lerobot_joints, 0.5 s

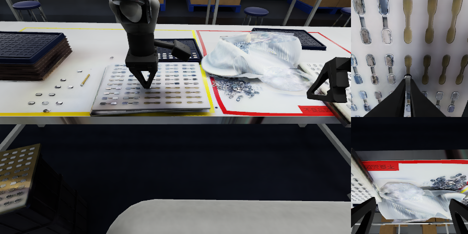R joints 59 91 126 -126 34 -66 -99, 321 -246 107, 56 3 -83, -1 100 3, 89. L joints -104 48 -86 -107 29 48 -68, 446 131 35, 1 0 -100, -100 -4 -1, 6. Torso joints 321. Base. Camera 62 59 302, 70 -1 -71, 0 -100 2
{"right_j1.pos": 59.1, "right_j2.pos": 91.5, "right_j3.pos": 126.2, "right_j4.pos": -126.1, "right_j5.pos": 33.8, "right_j6.pos": -66.0, "right_j7.pos": -99.3, "right_grip.pos": 99, "left_j1.pos": -104.5, "left_j2.pos": 47.9, "left_j3.pos": -86.4, "left_j4.pos": -106.6, "left_j5.pos": 29.2, "left_j6.pos": 47.7, "left_j7.pos": -68.4, "left_grip.pos": 6, "t1.pos": 320.9, "forward.pos": 0.0, "left.pos": 0.0, "turn_left.pos": 0.0}

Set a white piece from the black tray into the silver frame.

{"right_j1.pos": 59.1, "right_j2.pos": 91.5, "right_j3.pos": 126.2, "right_j4.pos": -126.1, "right_j5.pos": 33.8, "right_j6.pos": -66.0, "right_j7.pos": -99.3, "right_grip.pos": 99, "left_j1.pos": -104.5, "left_j2.pos": 47.9, "left_j3.pos": -86.4, "left_j4.pos": -106.6, "left_j5.pos": 29.2, "left_j6.pos": 47.7, "left_j7.pos": -68.4, "left_grip.pos": 24, "t1.pos": 320.9, "forward.pos": -0.2, "left.pos": 0.0, "turn_left.pos": 0.0}
